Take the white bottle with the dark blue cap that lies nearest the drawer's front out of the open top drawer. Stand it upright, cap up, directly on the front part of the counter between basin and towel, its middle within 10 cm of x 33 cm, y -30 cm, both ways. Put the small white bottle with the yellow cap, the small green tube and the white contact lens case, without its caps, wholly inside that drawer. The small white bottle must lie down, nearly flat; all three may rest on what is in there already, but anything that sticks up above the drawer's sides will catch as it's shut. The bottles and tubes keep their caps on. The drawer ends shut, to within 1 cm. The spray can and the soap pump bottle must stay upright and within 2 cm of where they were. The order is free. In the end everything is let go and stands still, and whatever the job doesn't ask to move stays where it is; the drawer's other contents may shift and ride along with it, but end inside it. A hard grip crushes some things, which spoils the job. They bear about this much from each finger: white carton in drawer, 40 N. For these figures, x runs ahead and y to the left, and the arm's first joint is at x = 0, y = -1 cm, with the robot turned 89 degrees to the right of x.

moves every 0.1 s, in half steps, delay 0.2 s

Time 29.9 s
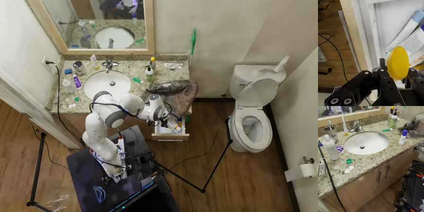C562 R508878406527594478519518597023e426733373

R500564497
R504578499
R508574501
R513566501
R516556501505502497490
R517548503505502497490
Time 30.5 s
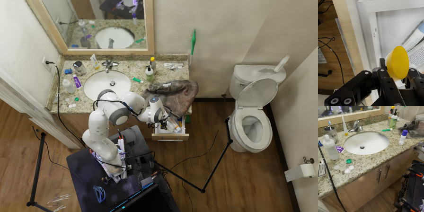C562 R506889404526594476518520596023e431738379

R513542505507502495490
R509538506507500495490
R505534507505500497490
R499532506505502497490
R493528507505502497490
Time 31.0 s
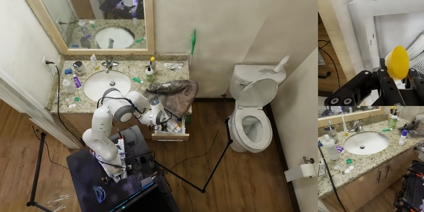C562 R508896404526594476518520596023e435742384

R487530507505502497490
R482536506
R477540506
R475542503
R476544500
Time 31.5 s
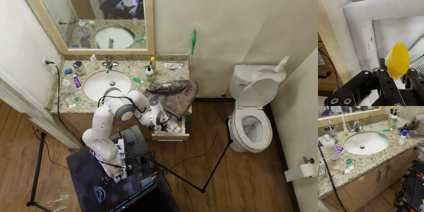C562 R507898404527593476518520596023e436744386

R476542500
R477540499
R480530500
R486524500
R488516501
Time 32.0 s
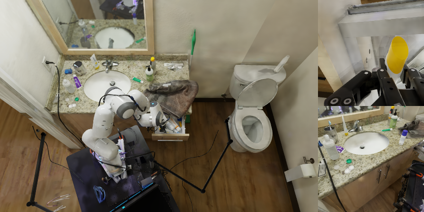C562 R505903404527593476518520596024e436746390

R491512501
R491510501
R491510501
R491500501504500499514
R491488501503500500510
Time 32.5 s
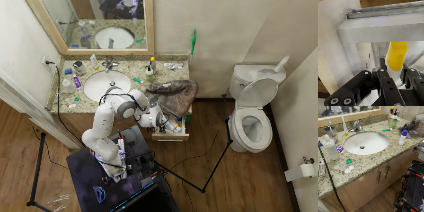C562 R504904404527593477519519596023e437747391

R491486501503500500510
R494486502
R496486501
R497484500
R497484500
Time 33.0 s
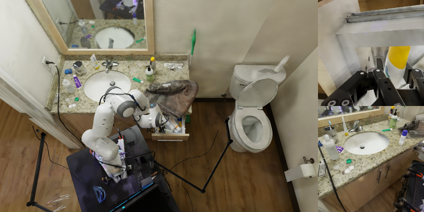C562 R503905405527594478518518597033e436748392

R497484500
R497484500
R497486500
R497488500
R497492500
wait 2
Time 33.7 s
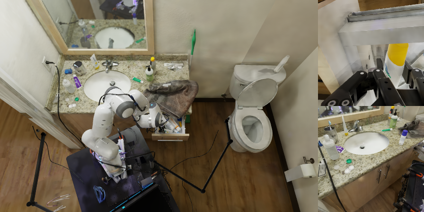C562 R503903405527594479519516597033e436746391

hold
R502502499
R503502498
R503502498
R503502498
R503502498
R503502498
hold
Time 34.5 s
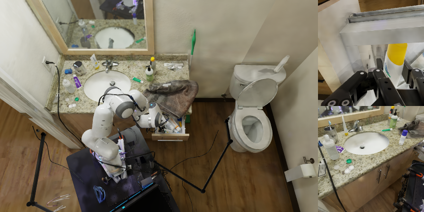C562 R503903405527594479519516597033e435746390

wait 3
R504502502
R502502503
R496478508
R487452512
R486418515
R484390516
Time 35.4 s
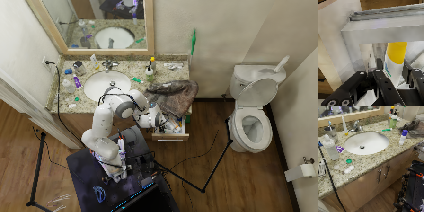C562 R503902404527594478518518597033e434744388

R483352517
R483324517505504504500
R474308539509510506500
R461306560513514508500
R449316583515516507500
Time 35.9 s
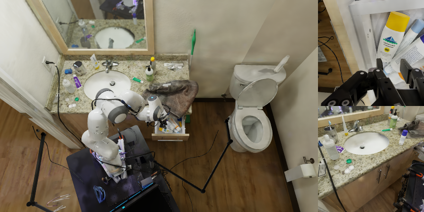C562 R506882408528593476520519596033e426735378

R446326600515516507500
R434356621513516505505
R426382637513516505505
R416416651511518505500
R409442658510520503500
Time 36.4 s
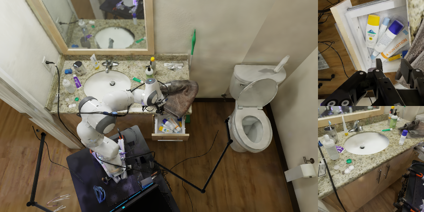C562 R496847428522596483529511595038e413727363

R408466664510522503500
R408484667507522503500
R410500670507522503500
R411508672507522503500
R411512674507522503500
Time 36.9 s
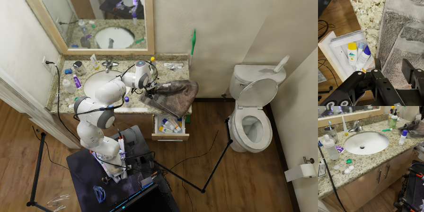C562 R478838454518597487536505593038e410727367

R412512676505522504500
R410510677505522504500
R410510680507522503500
R421520672506520501500
R431532665504518502500
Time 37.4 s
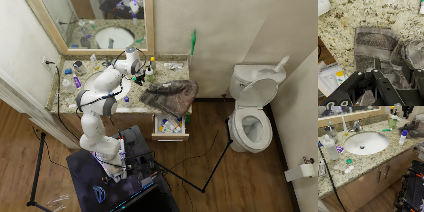C562 R456838487515598491544502590038e409734385

R459552638504516502500
R482568616501514502500
R502568585500512500500
R511558563500510500500
R510536542501510502500
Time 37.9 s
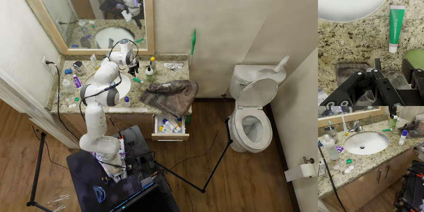C562 R445844508514599492548500588038e409744400

R508518529501508502500
R507504520501508502500
R507500513501508502500
R505502511501508502500
R504504509501508502500
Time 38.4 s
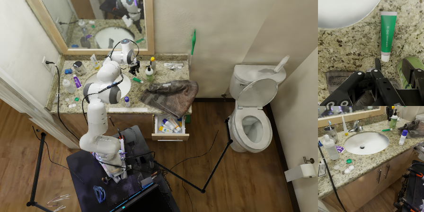C562 R446849514514599491549501587038e410750407

R506506508501508502500
R506506505
R505504504
hold
hold
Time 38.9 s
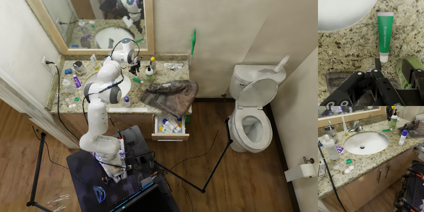C562 R446850515513599491552501586038e410751408

R497498500
R496498498
R496498498
hold
hold
hold
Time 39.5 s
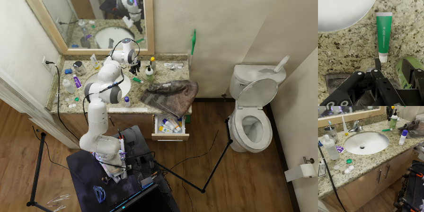C562 R446850515513599491552501585038e410751408

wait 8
R505526494503498505500
R511554492507498510500
R517580490510496515500
R521598492513494518500
R519592496513492515500
R516582501511494512500
R509568506509494506500
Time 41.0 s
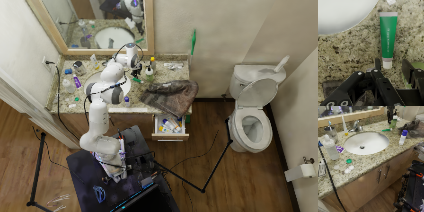C562 R448859513506600494553502585038e413752408

R504556509508494504500
R502552513508494501500
R502550513506494501500
R504550512506494501500
R507550513506494501500
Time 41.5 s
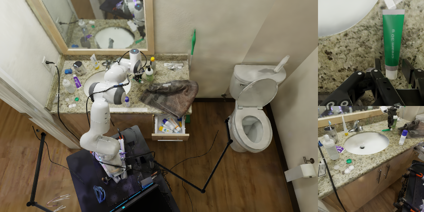C562 R449869511501600496552502585038e416754409

R507538513507496500500
R507528513506496498500
R507518513504496499500
R505514511504496499500
R505514511504496499500
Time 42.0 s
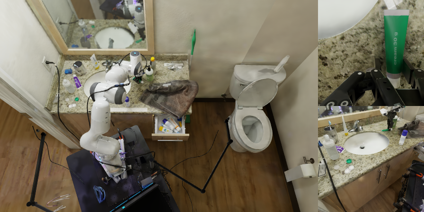C562 R449874511501600497552502585038e416756411

R505514511504496499500
R505512511504496499500
R505510507
R503506505502498499462
R504502502500498500462
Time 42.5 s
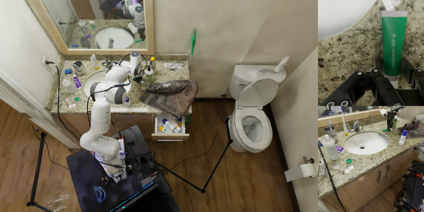C562 R450876513501600499551501586038e416757411

R503498500500500500466
R502500499500500500476
R502500499500500500477
R502500499500500500477
R500500500500500500477
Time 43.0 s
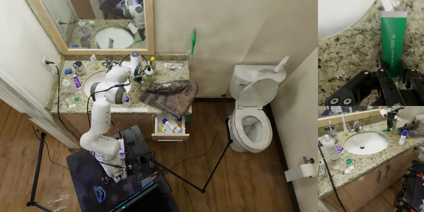C562 R450876513501600499550500586024e416756411

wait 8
R496478498
R493458493
R486422478
R476390460
R472356427
R468334397496502501490
R497346362496510501490
R524368335496516501490
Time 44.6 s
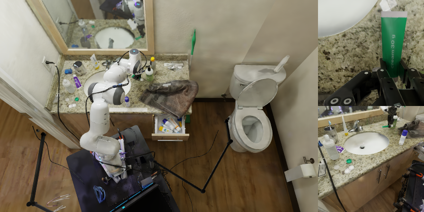C562 R449863512501600501550498587024e415750406

R558410316497522502490
R577442309498526504490
R585468309498528504490
R586480315501526504490
R578492321504526502490
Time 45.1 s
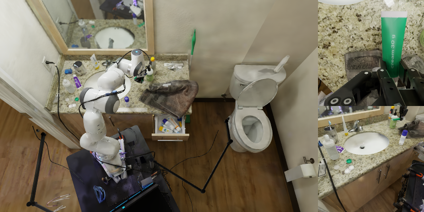C562 R459844487501600500559499581024e412734385

R573500324506526501490
R565510326506528501490
R562518325506528501490
R557528326506526501490
R556536327506526501490
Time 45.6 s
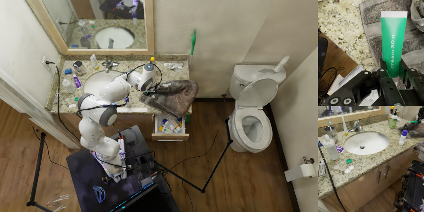C562 R479845452499600501575500567024e413728368

R551542328504526499490
R548546330504526499490
R546550334504526499490
R547552336504526499490
R537568363506538498490
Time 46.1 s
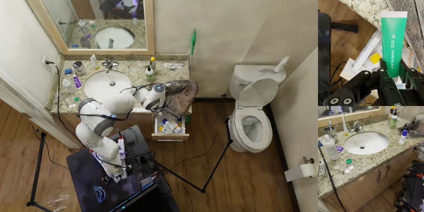C562 R492855421498600503586500551024e414726358

R526582393507552500490
R507590448507556503490
R496592491505558504490
R490582517502552503490
R488572528501546502490
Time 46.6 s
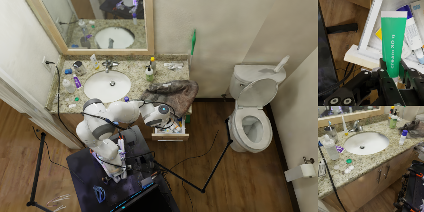C562 R497867401499600509596499527024e417727357

R489552530498536501490
R491538526500528500490
R496520518500518500490
R498508514500510500490
R499500513500506500490
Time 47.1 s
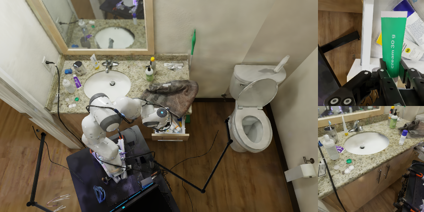C562 R496879404500599510600500503024e422730367

R499496513
R500496514
R499496513
R499496513
R500498510
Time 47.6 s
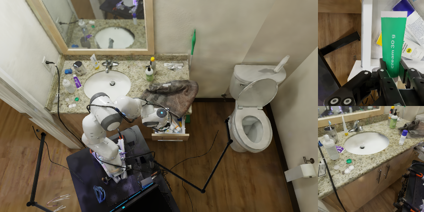C562 R495880404500599510600500500024e423730369

R501498504
hold
hold
hold
hold
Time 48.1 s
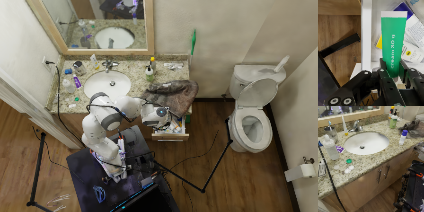C562 R495880406500599511600500499024e423731370

R500518510503500500490
R500534524507500500490
R501552536512500499490
R505566538512498499490
R510570535510498500490
R513568535510496500490
R513556532507496500490
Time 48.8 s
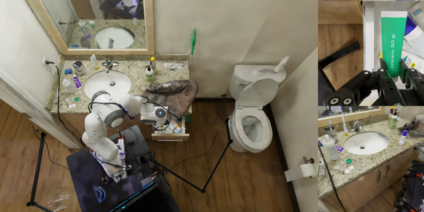C562 R494885412500599517600500497024e425733374

R512544531506496498490
R511534529
R508526529
R507522527
R507520527
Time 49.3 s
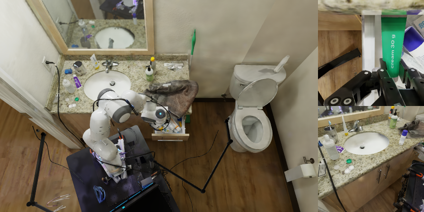C562 R494894419500598520600500497024e431739382

R505520528
R504520529
R504520529
R503520528
R501516519
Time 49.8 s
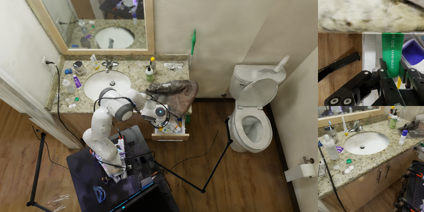C562 R494896424500598521600500499024e433741385

R501514512
R499510506
R500508503
R500506503
R500506503
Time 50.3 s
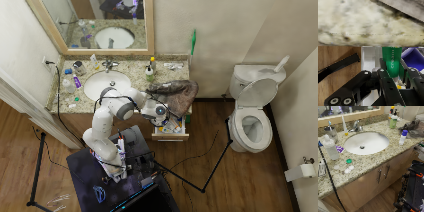C562 R494897426500598521600500499024e434742386

R501506502501502502514
R501504502501500502507
R500504500500500500507
R493504500
R492502499
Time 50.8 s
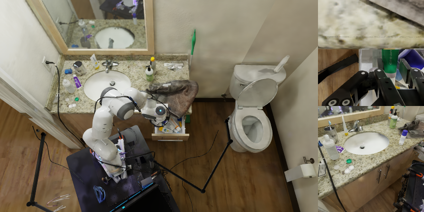C562 R495898427501598521600499498030e434743387

R493500497
R493500497
R493500497
R493500497
R493500497
R493500497
R493500497
R493500497
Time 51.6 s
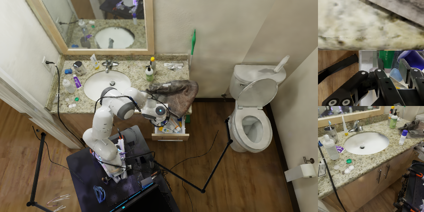C562 R495898427501598521600499498030e434743387

R493500497
R493500497
R493500497
R493500497
R493500497
R495476489
R495452479
R498428452
R500410431
R498382405
R498362388
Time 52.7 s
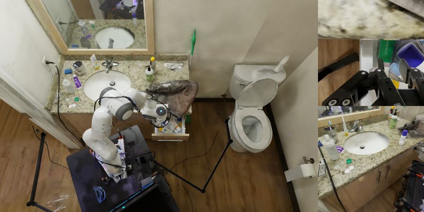C562 R495895423500598521600500499030e432740384

R489330429
R475308479506504498500
R448302537505498497500
R428308568504492495500
R406336585501480492520
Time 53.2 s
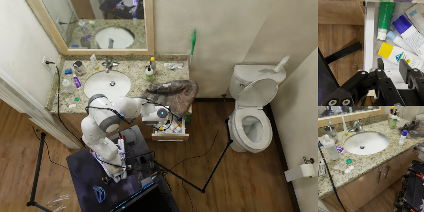C562 R494873410497598519600502501030e420729364

R390364591497472490520
R378396595493462487517
R371420595491456487508
R372434596490454485500
R373440598490452485500
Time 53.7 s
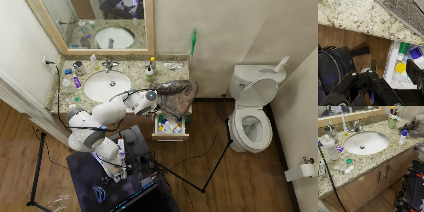C562 R472848427494598517598502521051e403725344

R375442597490450485500
R376442599491450484500
R374444595491448484500
R370448593492448486500
R364454585495448486500
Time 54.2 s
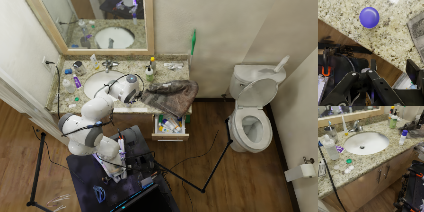C562 R438839446494600507582501557051e398725342

R359462581495446486500
R355472572496444488500
R351480567496442488500
R347488558497442490500
R344494550499444491500
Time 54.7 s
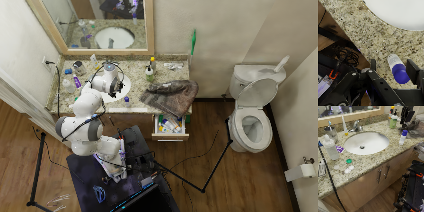C562 R405835455496600501556501583051e396725344

R340500541500444493500
R337504533501446494500
R334510526502446496500
R330512521505448497500
R326516519506448498500
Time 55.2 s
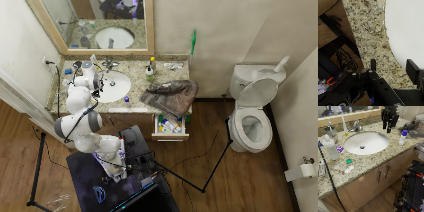C562 R372837456499600498522503597051e394725350

R323516521507448500500
R320518523508448501500
R319520526508448501500
R330526531508452501500
R341530535508458501500
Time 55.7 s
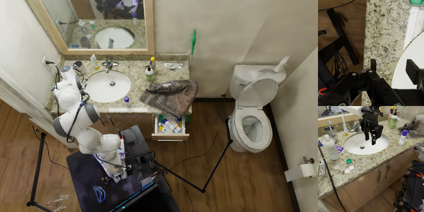C562 R339842450500600496488504599051e390725357

R370542542508470501500
R393552547508480504500
R426550551508492504500
R446542551510500503500
R462522550510502503500
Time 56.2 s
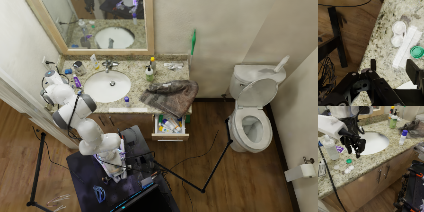C562 R318849448501600496468504595051e385728368

R471504548510504503500
R475492545512504503500
R480488544512504503500
R480488541512504503500
R482488540511504502500
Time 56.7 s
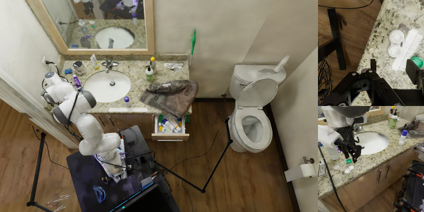C562 R315855449501600495466505594051e383730375

R484492533508504501500
R489496523506504501500
R494502512
R498504504
hold
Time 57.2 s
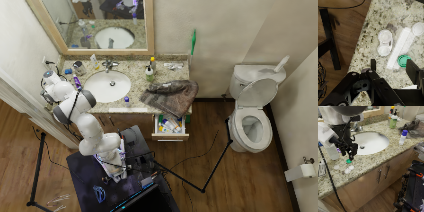C562 R312853454500600500468500595051e383731376

hold
hold
R503498500
R503498500
R503498500
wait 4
